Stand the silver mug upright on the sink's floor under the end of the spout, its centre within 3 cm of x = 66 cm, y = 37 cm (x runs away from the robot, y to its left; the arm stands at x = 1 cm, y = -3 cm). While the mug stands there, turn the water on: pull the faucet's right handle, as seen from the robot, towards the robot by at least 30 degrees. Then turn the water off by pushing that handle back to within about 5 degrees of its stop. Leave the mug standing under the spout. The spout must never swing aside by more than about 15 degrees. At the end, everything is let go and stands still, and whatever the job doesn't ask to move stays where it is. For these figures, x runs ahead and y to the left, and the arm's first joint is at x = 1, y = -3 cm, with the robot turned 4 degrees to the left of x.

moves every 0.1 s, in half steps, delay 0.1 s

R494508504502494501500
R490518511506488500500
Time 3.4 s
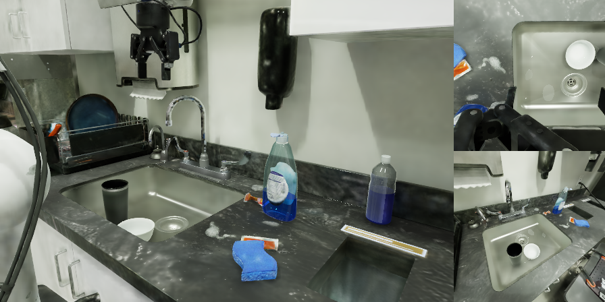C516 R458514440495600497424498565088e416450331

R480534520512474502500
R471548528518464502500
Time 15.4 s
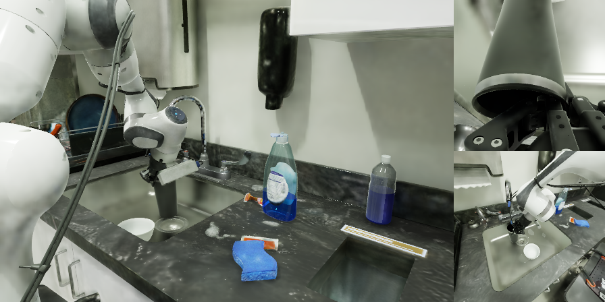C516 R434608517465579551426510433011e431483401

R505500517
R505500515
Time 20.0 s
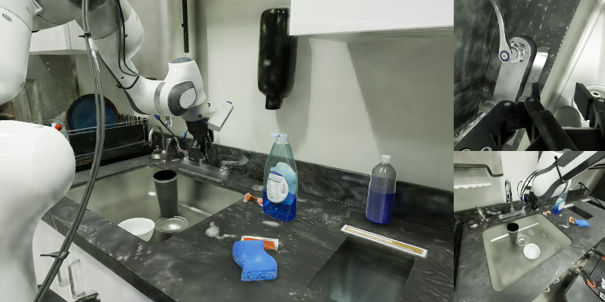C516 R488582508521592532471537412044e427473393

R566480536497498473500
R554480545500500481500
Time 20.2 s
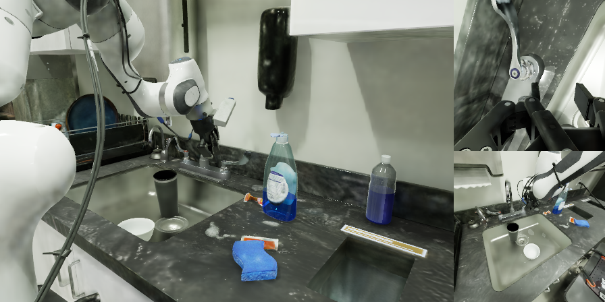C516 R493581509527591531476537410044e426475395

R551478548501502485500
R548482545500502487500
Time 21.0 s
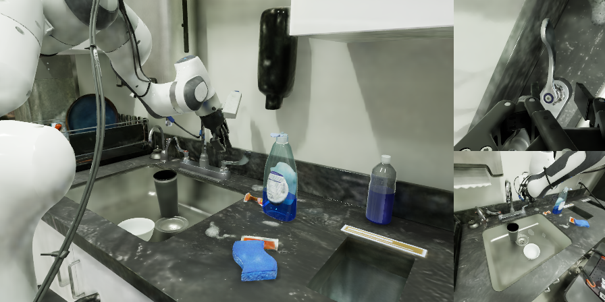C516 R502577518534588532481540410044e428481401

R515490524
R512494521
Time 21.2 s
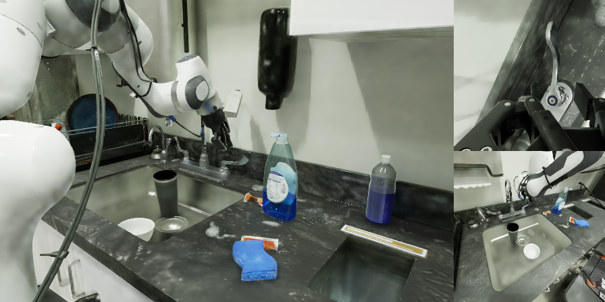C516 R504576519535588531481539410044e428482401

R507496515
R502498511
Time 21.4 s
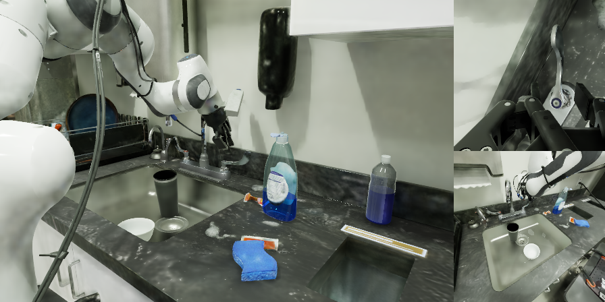C516 R504576520535588531481539410044e429483402

R499498508
R497498508
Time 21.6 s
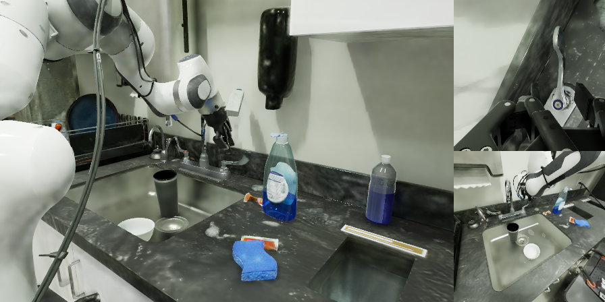C516 R505576520535588531481539410044e429483402

R497498508
R498498506
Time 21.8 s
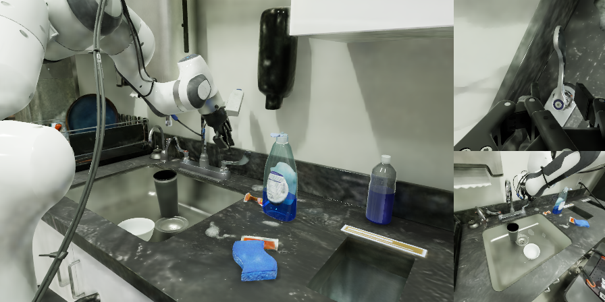C516 R504576520535588531480539410044e429484402

R501498504
hold
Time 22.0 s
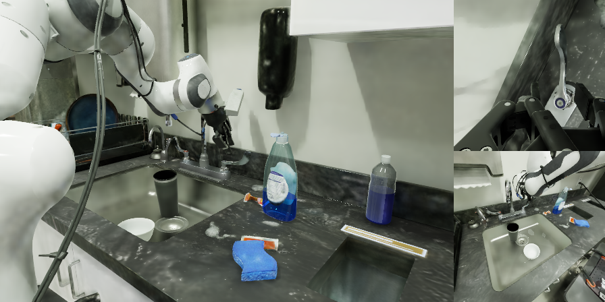C516 R504576521535588531479540411044e429484402

hold
hold
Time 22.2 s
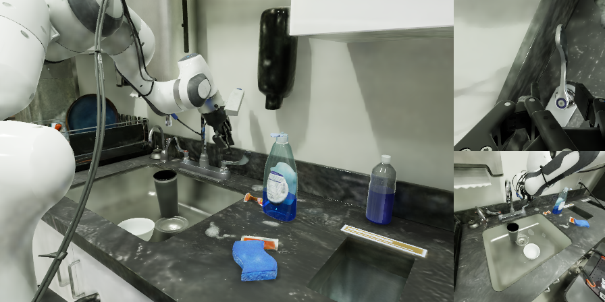C516 R505576521535588531478540411044e429484402

hold
hold
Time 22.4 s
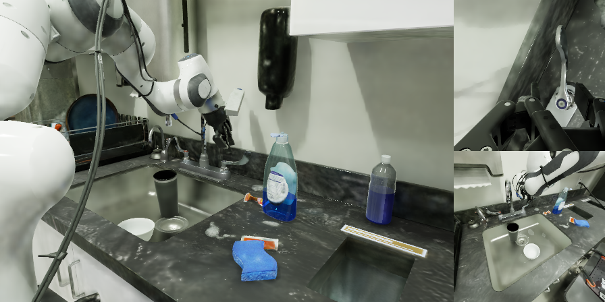C516 R505576521535588531478540411044e429484402

R512516496500500500494
R524534492499502502494
R533550491501502503490
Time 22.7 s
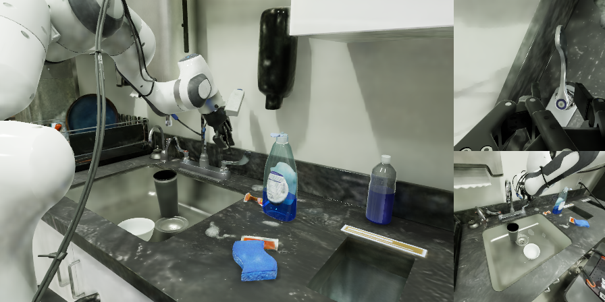C516 R505577520535589530478539411038e430485403

R536556496502502501495
R532550501504502499495
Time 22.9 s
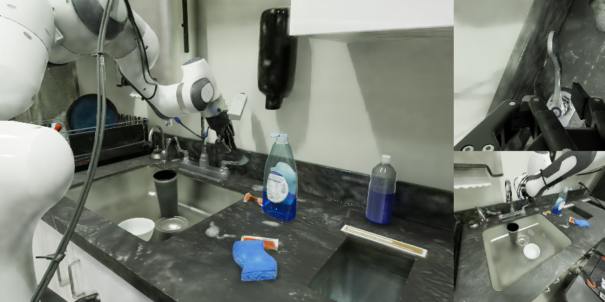C516 R508582519535589529476538411032e432486404

R523542506
R513526511
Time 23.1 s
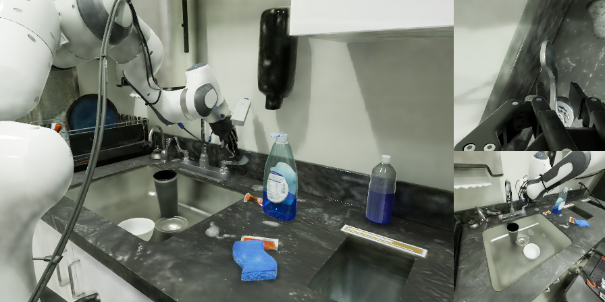C516 R510586518535589528476538411032e433488405

R506520513
R503516514
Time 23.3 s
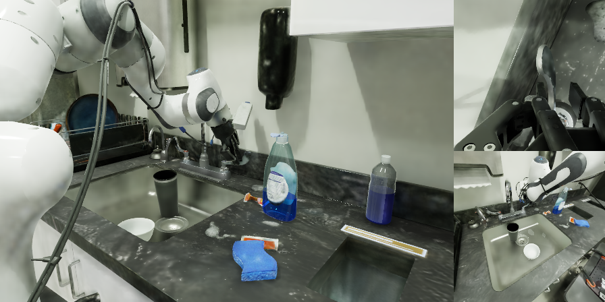C516 R511588518535589528476538411032e433489405

R502516513
R502516513
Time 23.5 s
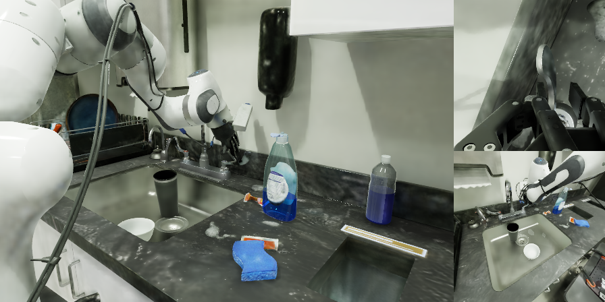C516 R511589519535589528476538411032e434490406

R502518513
R502518513
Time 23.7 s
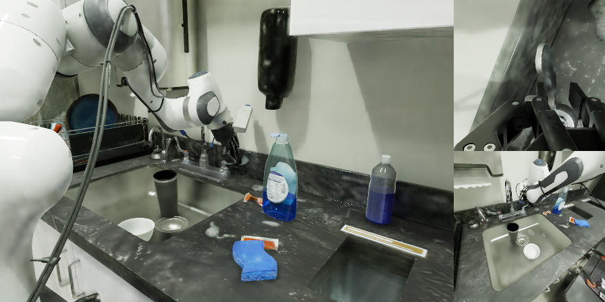C516 R511590519535589528476538411032e434491406

R502516513
R502510511
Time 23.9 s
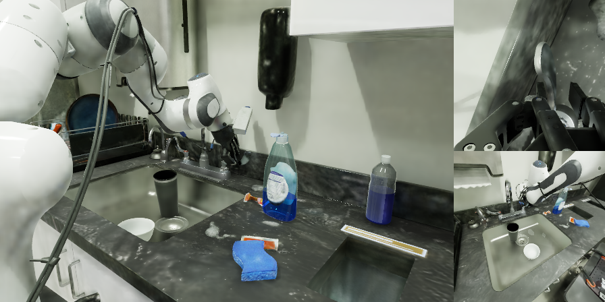C516 R511592519535589528476538411032e434492407

R502504511
R501500509506500500500
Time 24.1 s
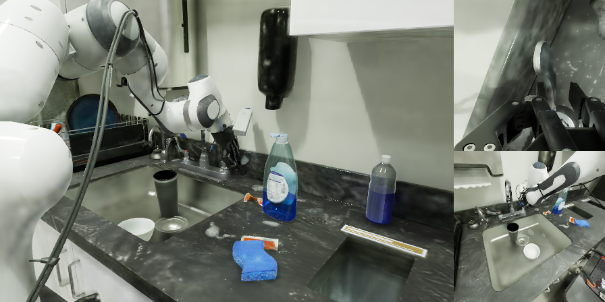C516 R511592519535589528476538410032e434492407

R501498509506500500500
R501498509506500500467
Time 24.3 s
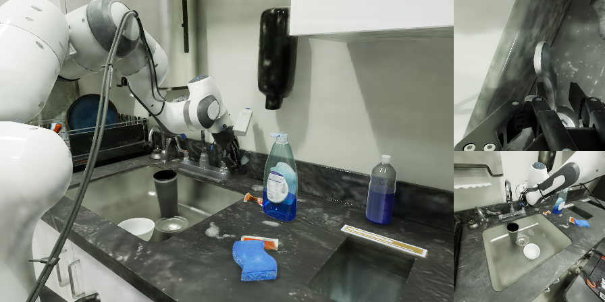C516 R511592519535589528476538411032e434493407

R499498508506500500467
R500500506504500501470
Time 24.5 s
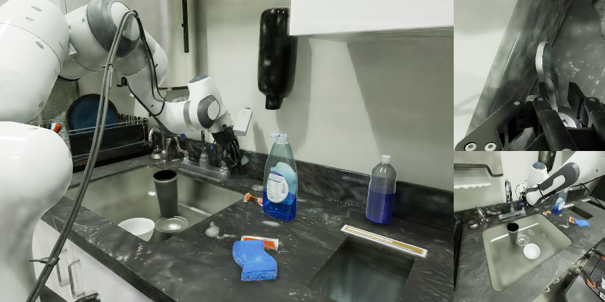C516 R512592520536589529476539411020e434493407

R499500502502500501479
R499504497499498502487
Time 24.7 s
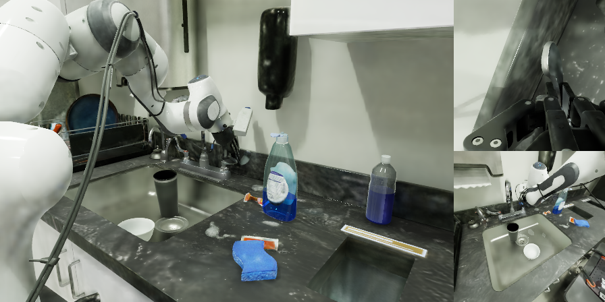C516 R512592521536588530476540412013e434493407

R499504497499498502487
R499504497499498502487
R499504497
R499504497
R499504497
R499504497
R499504497
R499504497
R499504497
R499504497
R499504497
R499504497
R499504497
R499504497
R497502490504510506490
R495500485509522510490
R490500480514534514490
